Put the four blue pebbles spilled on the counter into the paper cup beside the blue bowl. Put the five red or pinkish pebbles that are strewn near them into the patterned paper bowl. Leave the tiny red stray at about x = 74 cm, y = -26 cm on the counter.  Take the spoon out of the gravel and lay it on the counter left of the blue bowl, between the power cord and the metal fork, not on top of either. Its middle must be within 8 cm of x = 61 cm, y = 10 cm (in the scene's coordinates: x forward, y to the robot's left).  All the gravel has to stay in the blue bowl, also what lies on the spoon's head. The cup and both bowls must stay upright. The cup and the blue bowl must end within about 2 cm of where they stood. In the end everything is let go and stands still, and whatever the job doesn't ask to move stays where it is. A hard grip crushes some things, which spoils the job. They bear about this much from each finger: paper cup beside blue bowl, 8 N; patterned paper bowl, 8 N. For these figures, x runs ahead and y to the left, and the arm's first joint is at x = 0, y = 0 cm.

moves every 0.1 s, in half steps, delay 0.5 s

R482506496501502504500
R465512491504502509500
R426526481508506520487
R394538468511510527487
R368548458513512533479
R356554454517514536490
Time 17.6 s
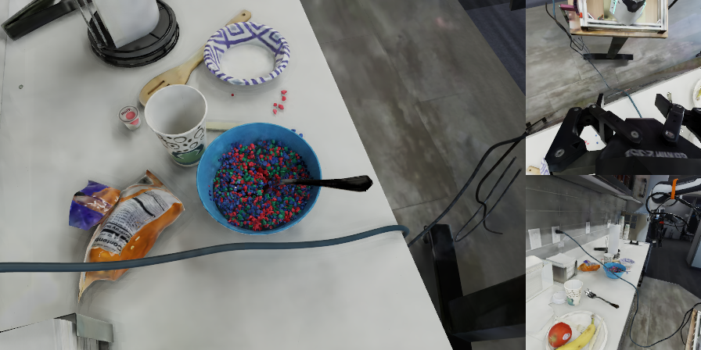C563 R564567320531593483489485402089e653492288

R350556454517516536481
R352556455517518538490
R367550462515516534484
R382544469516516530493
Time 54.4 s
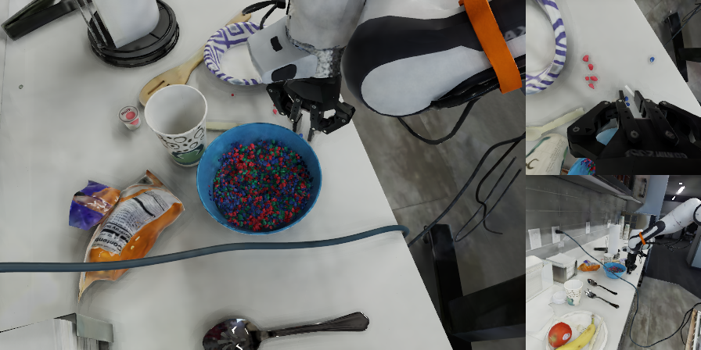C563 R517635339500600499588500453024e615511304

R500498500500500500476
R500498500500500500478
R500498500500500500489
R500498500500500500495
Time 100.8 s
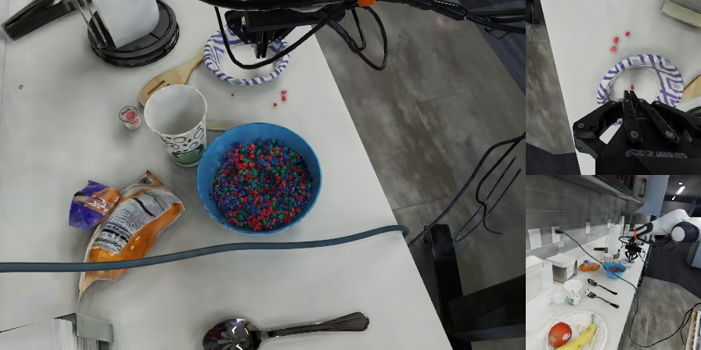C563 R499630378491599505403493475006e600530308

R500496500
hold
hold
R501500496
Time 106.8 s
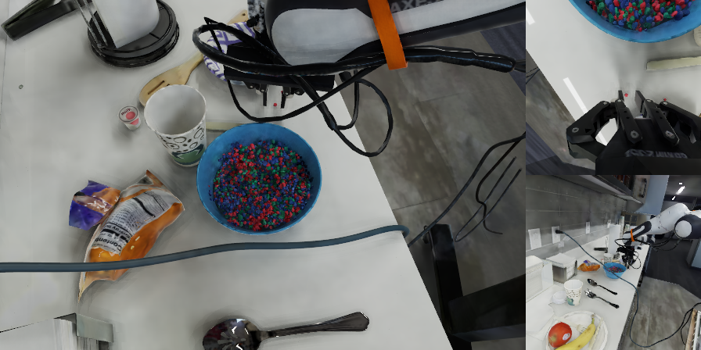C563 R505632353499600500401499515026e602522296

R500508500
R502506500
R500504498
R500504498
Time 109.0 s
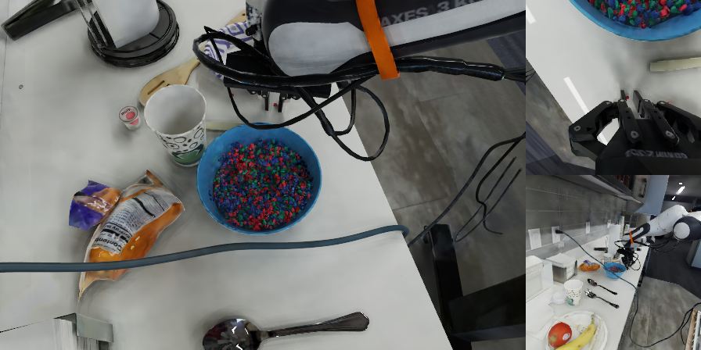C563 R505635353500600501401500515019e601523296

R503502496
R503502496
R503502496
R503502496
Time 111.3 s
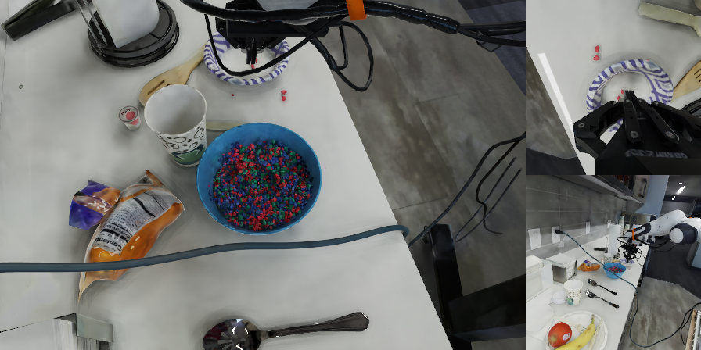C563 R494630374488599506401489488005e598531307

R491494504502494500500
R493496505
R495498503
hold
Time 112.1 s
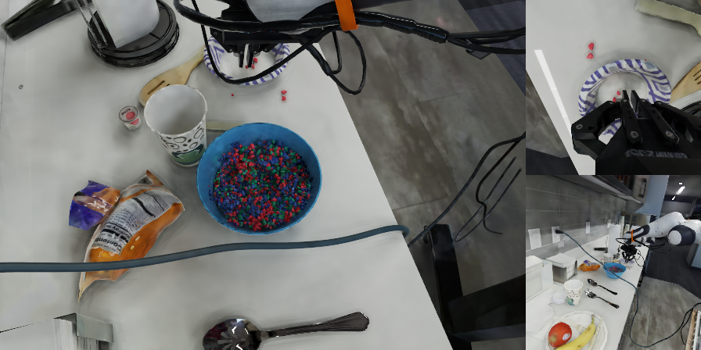C563 R492631375487599507402488485012e597534307

hold
hold
hold
hold
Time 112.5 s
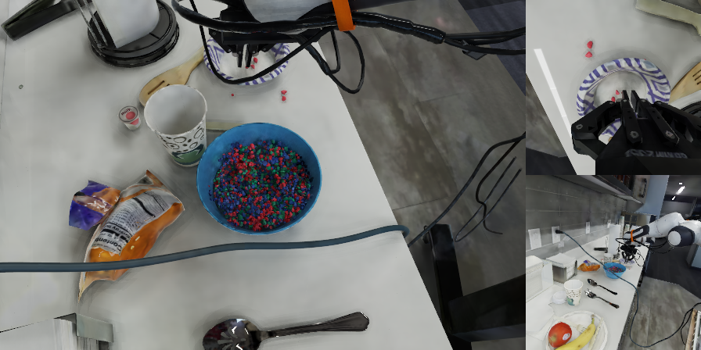C563 R491631375487599507402488484012e597534307

R500478498
R500456498
R511426488498496498500
R521404476497492495500
R552420446494478491508
R580446421493466484508
R604484405494460480512
R618514396496456479505
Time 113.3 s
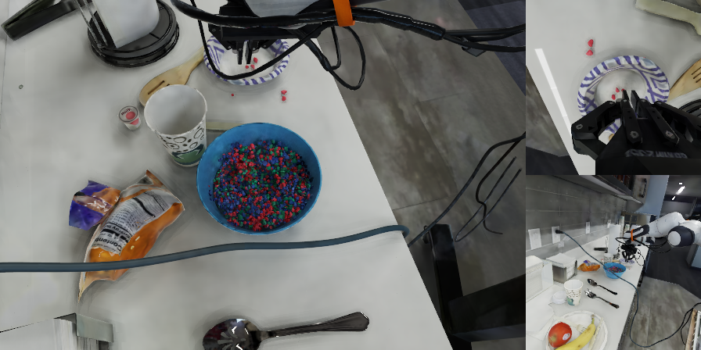C563 R491628376488599507402489484012e597533307

R604550411498464481505
R586576430499472487500
R558576457501484494500
R537568477502490498500
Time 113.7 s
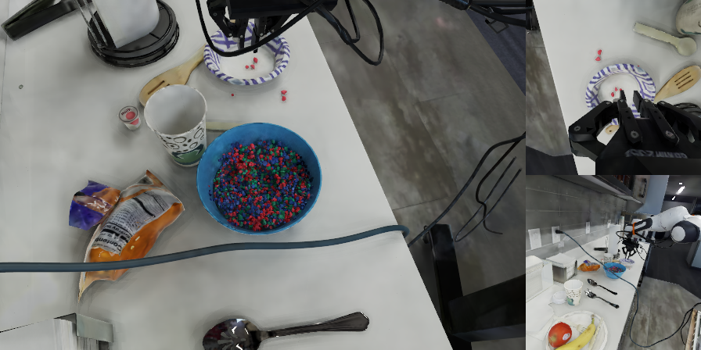C563 R496619368492600502404493471021e601527304

R523542488504494501500
R512522492506496501500
R505512495505496503500
R503510495504496503500
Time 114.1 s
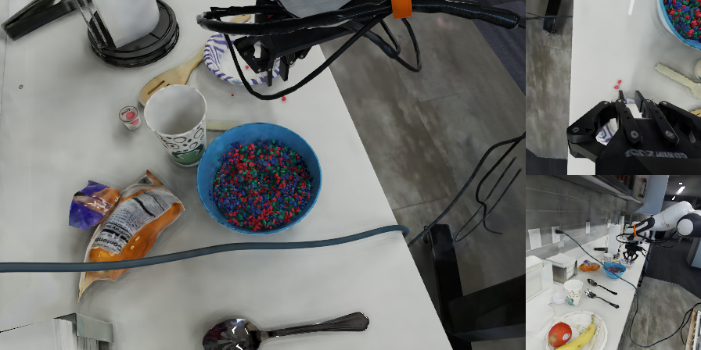C563 R507628358500600498409500458026e604521300

R505508495
R505510497
R503510496
R503510496
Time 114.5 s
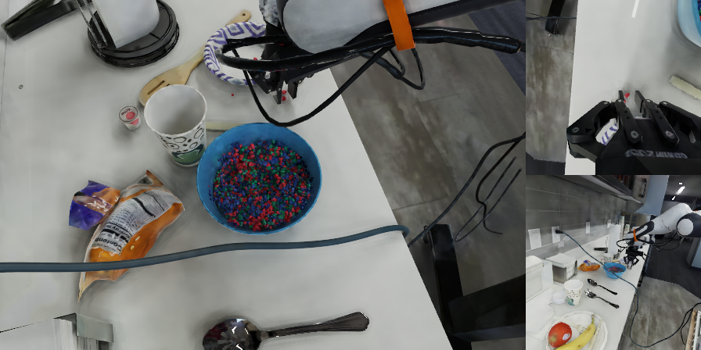C563 R510633357501600498410500457026e604521300

R503508496
R503508496
R503506496
R501506496
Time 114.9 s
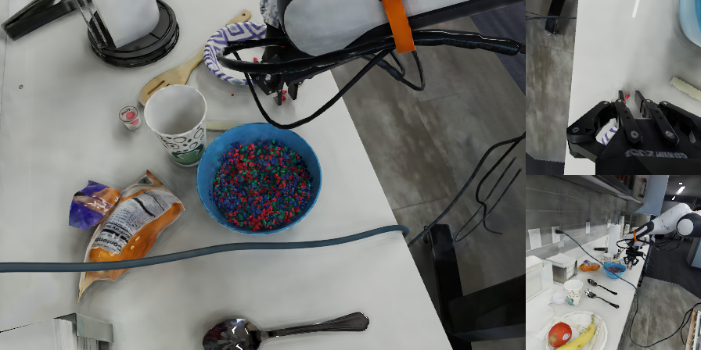C563 R510634356501600498410500456026e604521300

R503504496
R506500499
R506498499
R508498500
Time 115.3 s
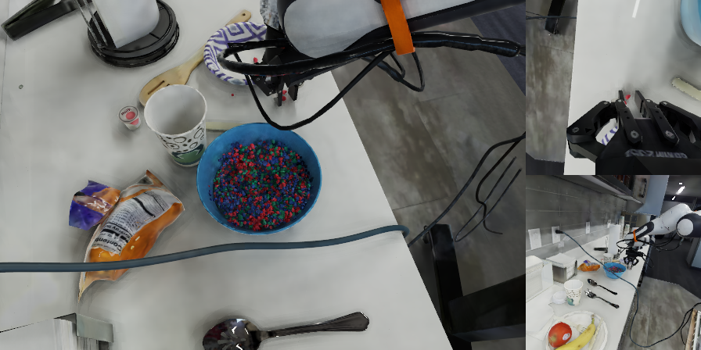C563 R510634356501600498410500456026e603521300

R506498499
R506498499
R502498498
hold
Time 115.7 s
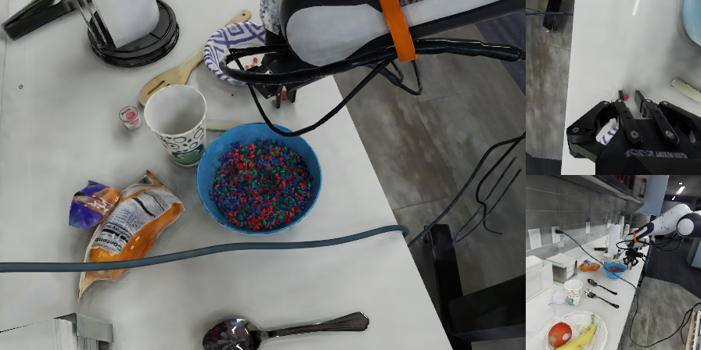C563 R509635356500600500411500455026e604521300

hold
hold
R498498500500502500474
R498498500500502500474
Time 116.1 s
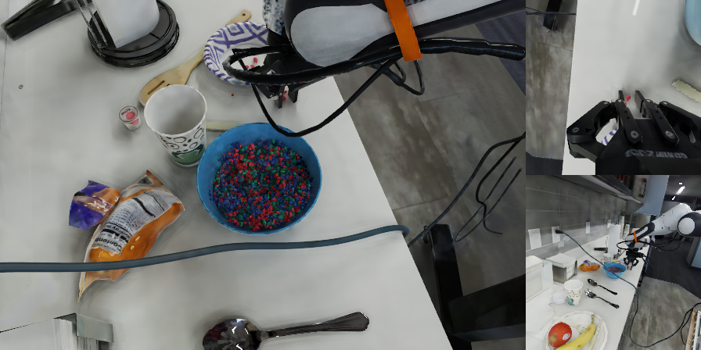C563 R510635356500600500411500455026e604520300

R498498500500502500477
R500498500500502498487
R500498500500502498494
R500498500500500500494
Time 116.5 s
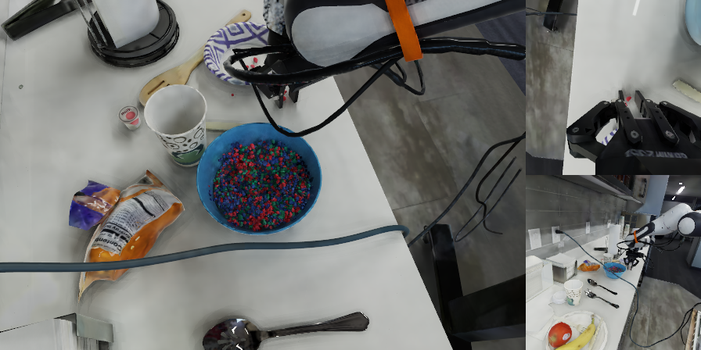C563 R510635356500600500411500455024e604520300

R498498500500500500494
hold
R498480500
R498464500
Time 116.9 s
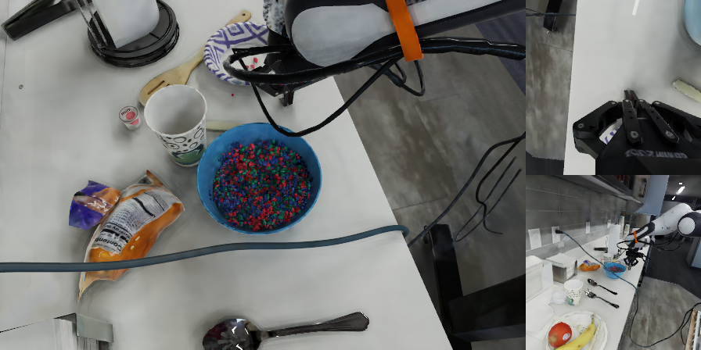C563 R510635356500600500410500456007e604520300

R495432505502498500494
R491406512
R471412541505490503494
R453428570509486508494
R433464598510478512494
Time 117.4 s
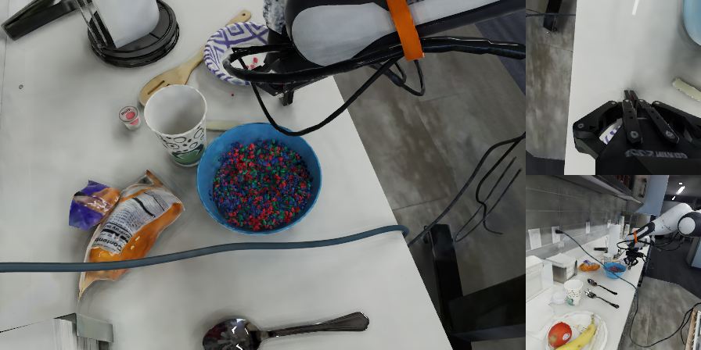C563 R510634356500600500410499456007e605519300

R421494616512472513494
R424536609508474510494
R426568591506476509494
R439586557503482507494
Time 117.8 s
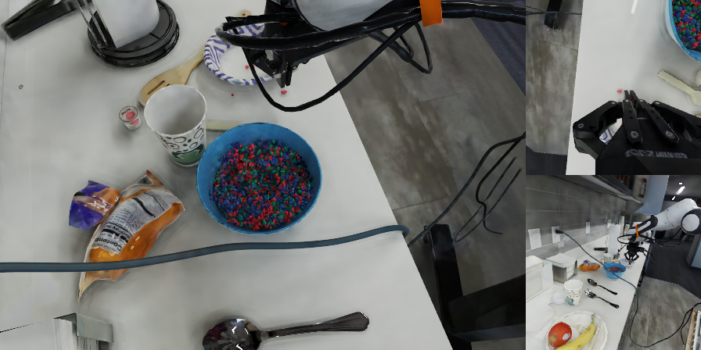C563 R507620359497600502411498454007e607518301

R448588534501488506494
R458572516499492506494
R463554509498494508494
R470534506498494508494
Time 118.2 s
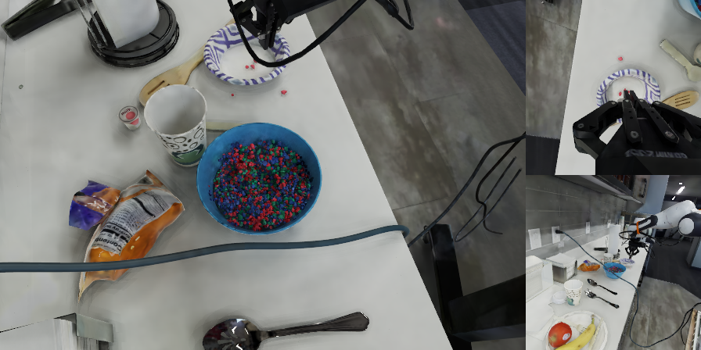C563 R501617372491599507416496446007e605522305

R474520507498494508494
R478512508497494505514
R478510506497494505507
R478512506497494505507
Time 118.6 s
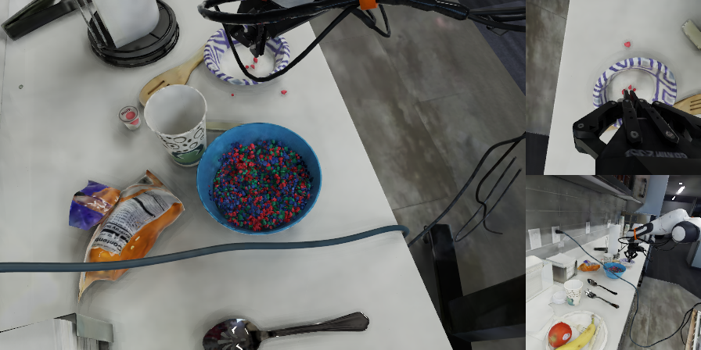C563 R497628377491599508418497443007e600530309

R481514504497494505500
R485514505497496504500
R489512506
R491506504
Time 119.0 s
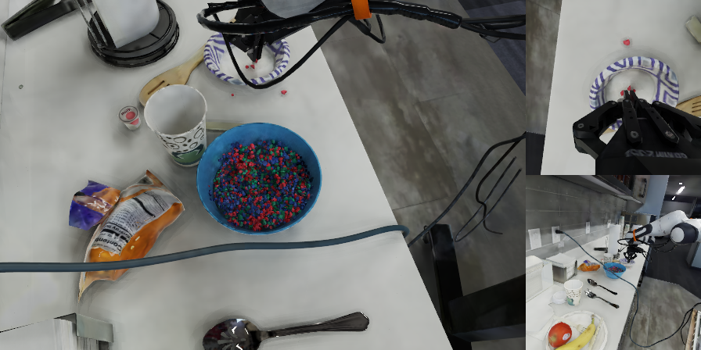C563 R496629377490599508418497442016e599532309

R494500501
R498496500
R500496498
R502496498
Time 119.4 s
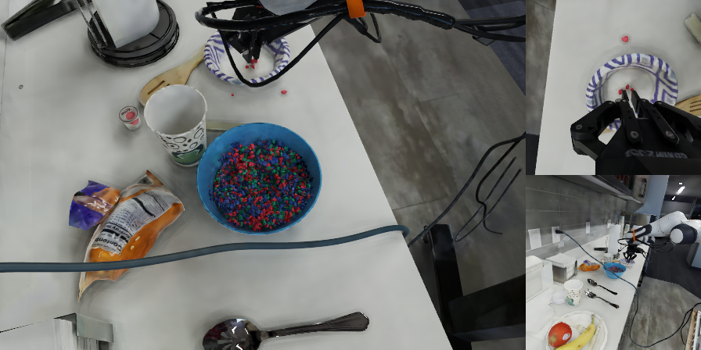C563 R494631378489599507420495441013e599533310

R505498497
R505498497
R505498497
R505498497
